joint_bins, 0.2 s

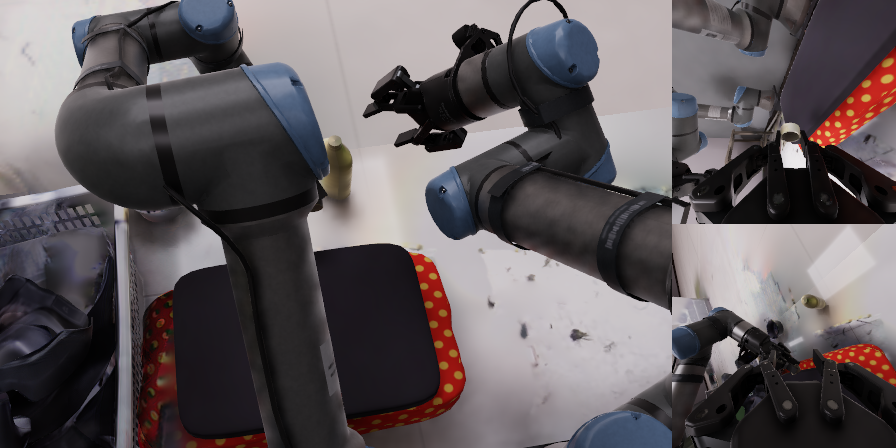R joints -70 -91 -129 -14 113 59, 505 -70 385, 36 55 -75, -39 -64 -66, 60. L joints -85 -135 -74 -130 70 -112, 467 41 284, -84 -43 -34, 18 36 -92, 31. Camera -125 100 1213, 50 -8 -86, -16 -99 0

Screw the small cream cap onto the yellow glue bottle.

124 117 125 150 137 130 174 131 122 134 121 120 105 0
